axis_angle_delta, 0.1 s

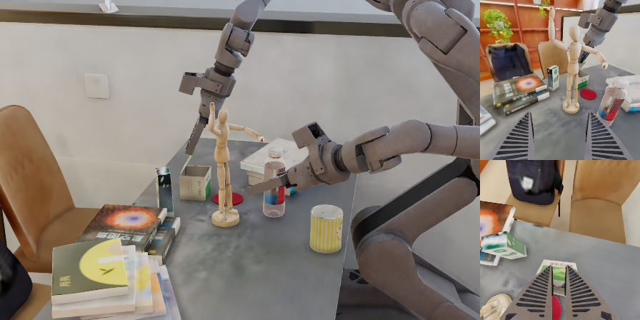R 593 -12 144, 39 2 -92, 5 -100 0, 23. L 373 315 185, 66 -56 -50, -64 -77 1, 99. Camera 363 1788 845, 5 -92 -38, -100 -5 0

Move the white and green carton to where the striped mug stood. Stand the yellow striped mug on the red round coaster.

right position: -1.5 -0.1 -1.2; rotation: -0.68 -0.49 -0.55 0.5; gripper: 2.4
left position: 0.0 0.0 0.0; gripper: 10.0
